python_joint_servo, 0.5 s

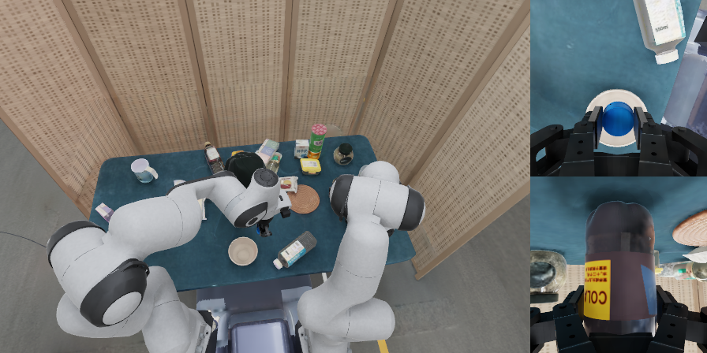R joints -6 28 -17 -136 128 117 -24, 577 -357 81, 85 37 -37, -39 92 2, 54. L joints -61 -18 20 -149 10 129 -24, 307 -17 223, -1 4 -100, -94 -35 -1, 27. Camera -159 -26 1237, 57 0 -82, 1 -100 1
right.servo_j([-0.112, 0.487, -0.290, -2.371, 2.238, 2.048, -0.424])
right.gripper.move(0.054)
left.servo_j([-1.065, -0.315, 0.345, -2.599, 0.167, 2.260, -0.426])
left.gripper.move(0.027)

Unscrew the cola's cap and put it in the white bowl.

right.servo_j([-0.118, 0.512, -0.287, -2.361, 2.276, 2.019, -0.456])
right.gripper.move(0.021)
left.servo_j([-1.026, -0.375, 0.407, -2.816, 0.230, 2.455, -0.027])
left.gripper.move(0.000)
